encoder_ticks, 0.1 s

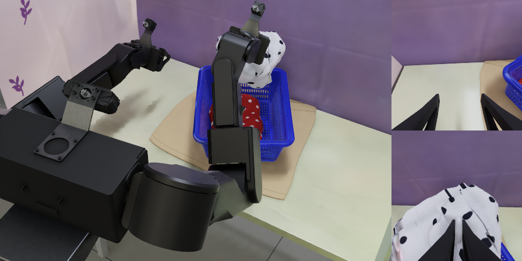R joints -51 0 19 -86 -4 -26 71, 754 -118 315, 90 1 -44, -5 -99 -12, 9. L joints 49 -20 -36 66 37 12 -38, 810 192 162, 88 -15 -46, -17 -98 0, 55. Torso joints 100. Base. Camera -347 -442 1027, 68 30 -66, 41 -91 0
1473,2047,2269,1067,2002,1748,2859,9,2605,1820,1640,2804,2471,2183,1610,55,100,0,0,2048

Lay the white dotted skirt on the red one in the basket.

1482,2038,2271,1088,2011,1732,2845,0,2605,1820,1640,2804,2471,2183,1610,56,100,0,0,2048
